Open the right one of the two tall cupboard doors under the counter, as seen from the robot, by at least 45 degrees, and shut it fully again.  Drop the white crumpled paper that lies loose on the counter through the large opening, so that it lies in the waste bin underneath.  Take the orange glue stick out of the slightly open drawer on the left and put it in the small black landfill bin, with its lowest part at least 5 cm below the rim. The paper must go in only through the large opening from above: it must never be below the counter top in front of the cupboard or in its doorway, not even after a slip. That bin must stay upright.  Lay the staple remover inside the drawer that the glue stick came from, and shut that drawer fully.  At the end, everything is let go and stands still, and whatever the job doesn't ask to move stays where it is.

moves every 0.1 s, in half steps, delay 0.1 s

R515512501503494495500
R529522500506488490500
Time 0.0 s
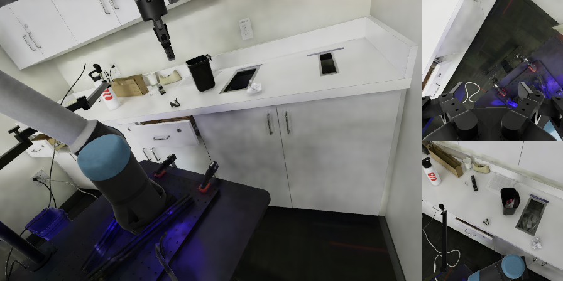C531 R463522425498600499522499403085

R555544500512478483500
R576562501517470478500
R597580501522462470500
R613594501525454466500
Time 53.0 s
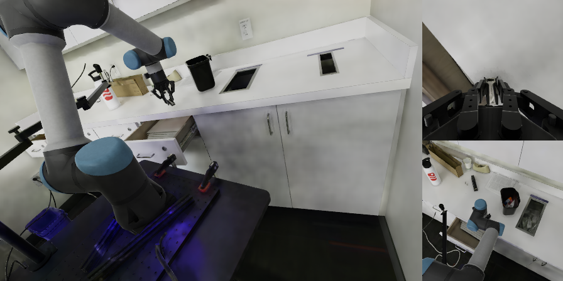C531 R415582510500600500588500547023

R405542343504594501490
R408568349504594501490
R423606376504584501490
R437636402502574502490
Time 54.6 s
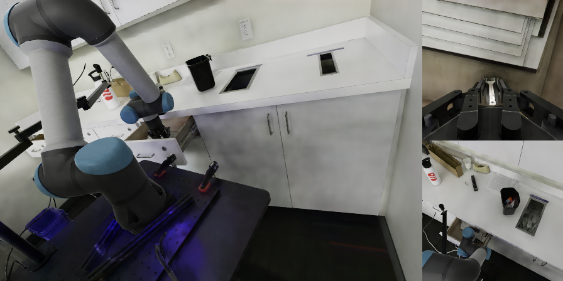C531 R398626484501600503597500477023

R499506496500500500536
R499504496500500500522
R499504496500500500514
R499502496
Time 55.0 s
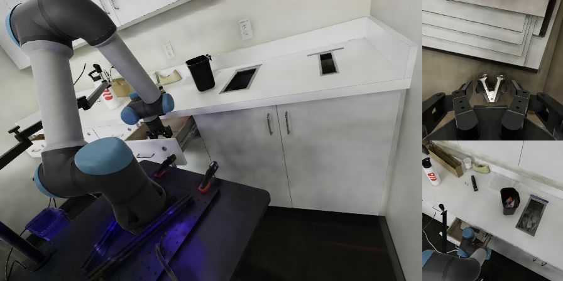C531 R398627484501600504597500477059

hold
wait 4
R500476500
R500454500
R508420492506500499495
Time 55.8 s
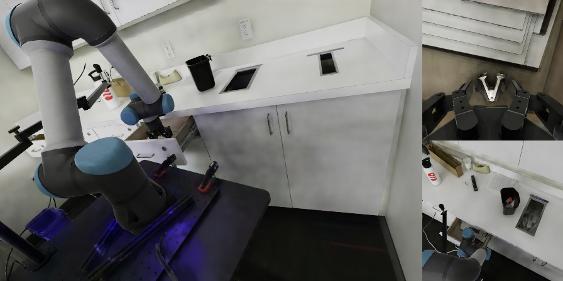C531 R398626483501600503597500477059

R519392483512500497495
R546376461527500494481
R572370438541500491481
R583378405548500487466
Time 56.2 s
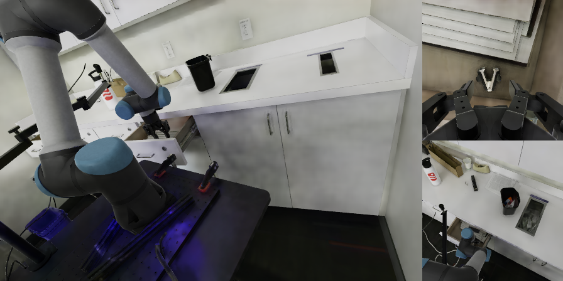C531 R401613481502599510597501477054

R585388378554500486469
R563410352548500487461
R542430333542500488469
R528468342533500492468
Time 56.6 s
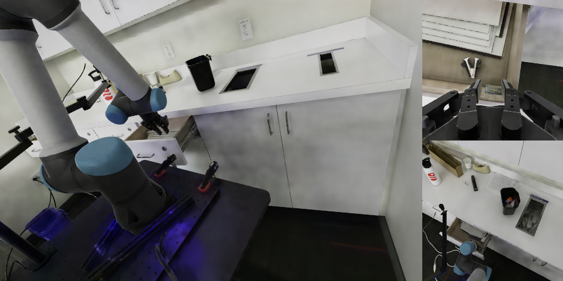C531 R410601466507595530597500477023

R521500358523500495478
R523536394516500496484
R528562426510500498491
R531572454504500499495
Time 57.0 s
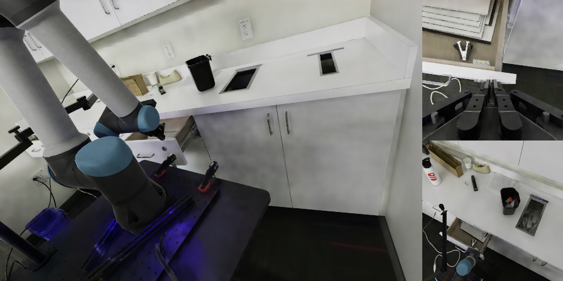C531 R413602450509592539597500477001

R531576473
R526564486
R521554493
R514536497
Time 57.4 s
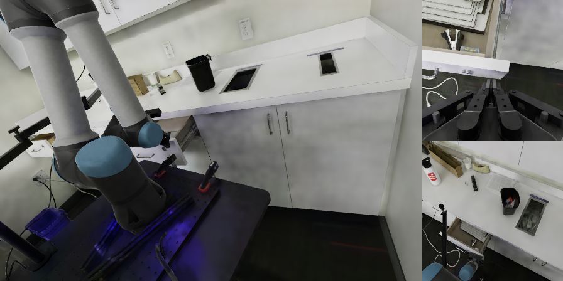C531 R416611447509591540597500477001

R510522498
R506512499
R504506499
hold
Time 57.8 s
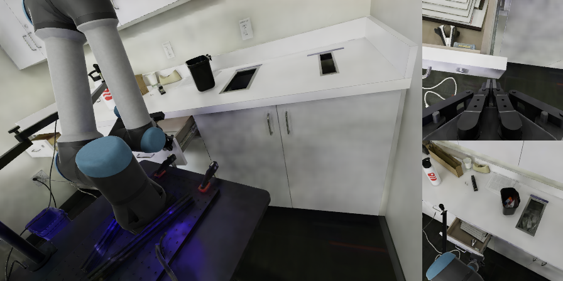C531 R417613446509591540597500477001

hold
hold
hold
hold
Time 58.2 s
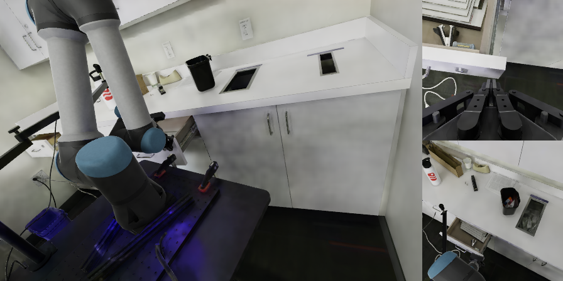C531 R417613446509591540597500477001

hold
R502500508
R506502515
R507502523
R511500528502500500499
R512500536506500499499
R515498540507500496499
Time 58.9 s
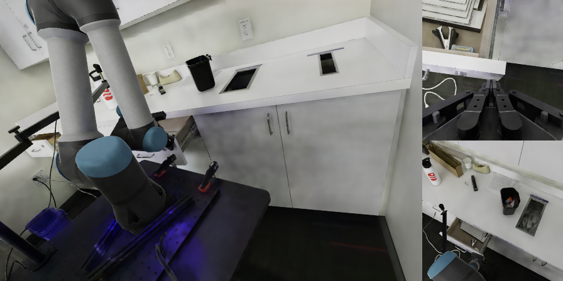C531 R418614449509591540597500477001

R520498553512500497499
R525498566516500496499
R532498585520500496499
R537498600523500495499
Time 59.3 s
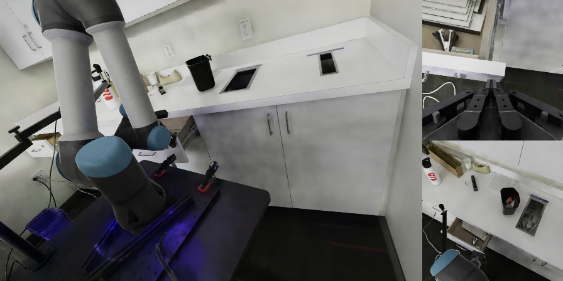C531 R420614454510589544597500478001

R546498619529500493499
R551498634533500492499
R555498643535500492499
R557498649537500492499
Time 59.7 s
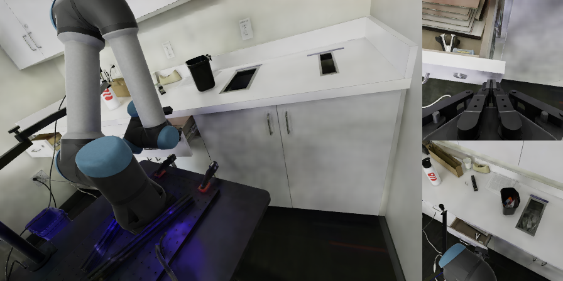C531 R426614468512584554597500478001

R556498645535500492499
R552498638533500492499
R546498623529500493499
R541498608527500494499
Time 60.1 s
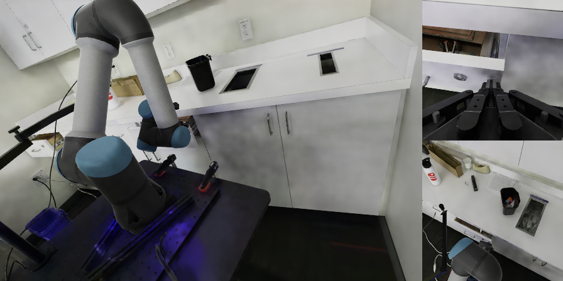C531 R432614485514575565597500478001

R533498589521500495499
R527498574518500496499
R521498557514500497499
R517496545512500497499
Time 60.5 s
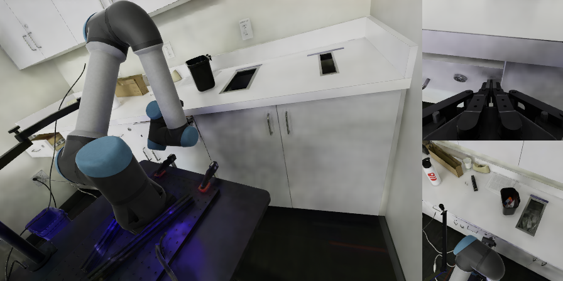C531 R436615495516569571597500478001

R512496536510502498499
R509496531508502498499
R507496523
R504498516
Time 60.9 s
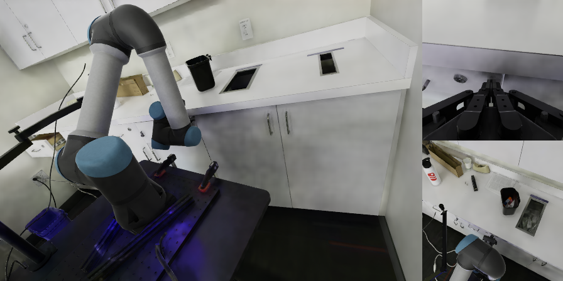C531 R438614498517567573597500477001

R502498510
R502498508
R501498506
R499498504
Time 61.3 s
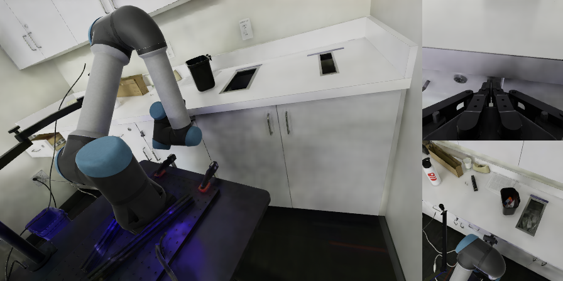C531 R438614499517566573597500477001

R499498504
hold
hold
hold
hold
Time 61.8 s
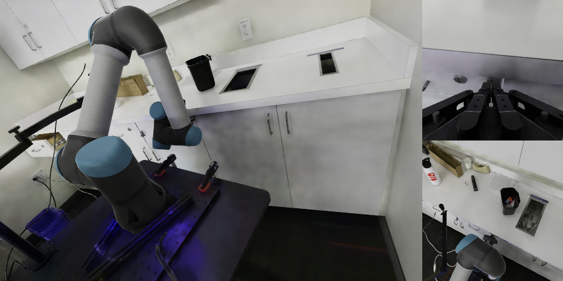C531 R438614499517566573597500477001

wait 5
R496494491494498501514
R493492477488498503500
R486482448479498505534
R480472420473498506534
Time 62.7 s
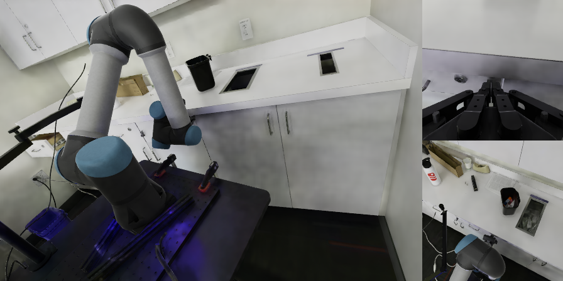C531 R438614498517568572597500477007

R478464404471500507540
R478460396473500506540
R483464407479500505540
R487470423484500504540
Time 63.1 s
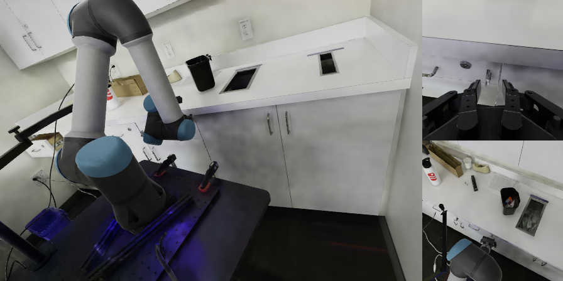C531 R435609488515576563597500477040

R492480446488500503540
R494488466492500502534
R498494480496500501527
R497496488498500500517
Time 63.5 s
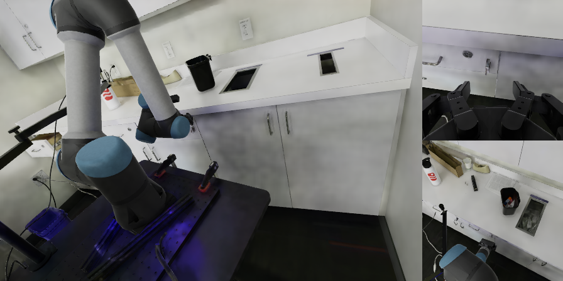C531 R434607482514579560597500477077

R498498492498500500507
R499500494
R501500494
R501500496
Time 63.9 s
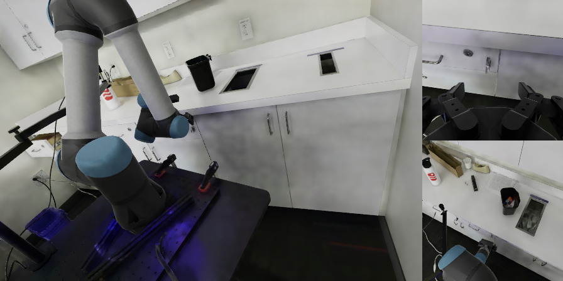C531 R434607481514579560597500477085

hold
hold
hold
hold
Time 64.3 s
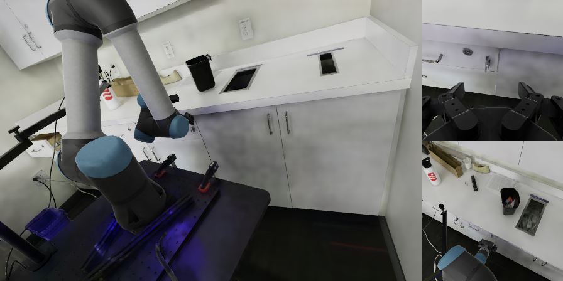C531 R434607481514579559597500477085

hold
hold
hold
hold
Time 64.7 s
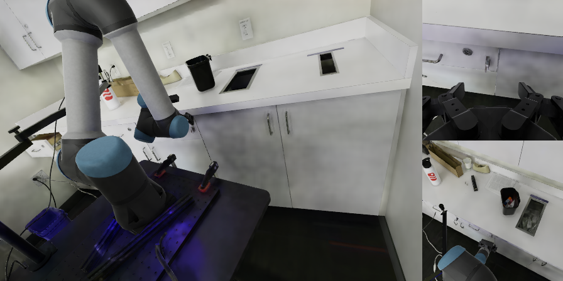C531 R434607481514579559597500477085

hold
hold
hold
hold
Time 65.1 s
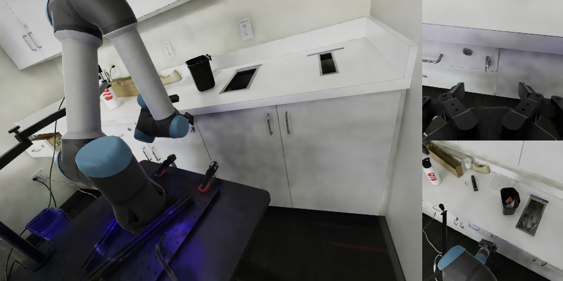C531 R434607481514579560597500477085

hold
hold
hold
hold
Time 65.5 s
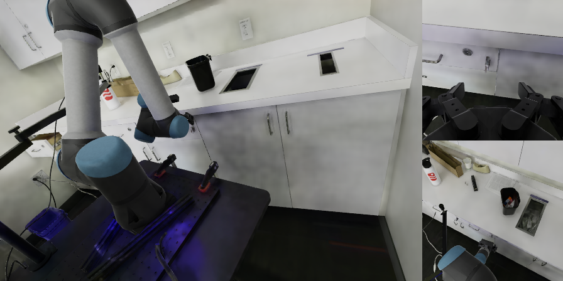C531 R434607481514579560597500477085

done
